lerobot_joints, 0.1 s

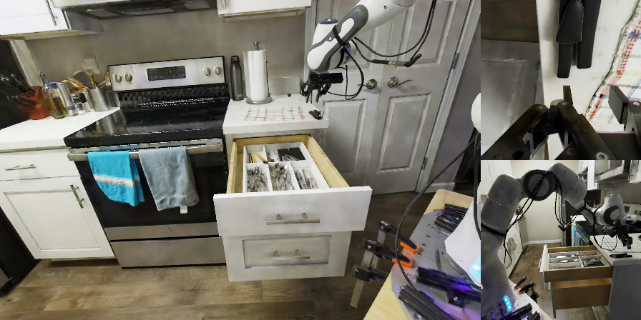R joints -36 32 9 -94 -17 148 26, 682 -389 70, 31 -27 -91, 68 73 2, 43. Camera 68 607 326, 69 -58 -44, -67 -74 -7
{"j1.pos": -36.5, "j2.pos": 31.9, "j3.pos": 8.7, "j4.pos": -93.5, "j5.pos": -16.5, "j6.pos": 148.4, "j7.pos": 26.5, "grip.pos": 49}

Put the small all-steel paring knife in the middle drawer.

{"j1.pos": -35.3, "j2.pos": 25.1, "j3.pos": 10.4, "j4.pos": -104.6, "j5.pos": -15.5, "j6.pos": 154.3, "j7.pos": 31.2, "grip.pos": 21}
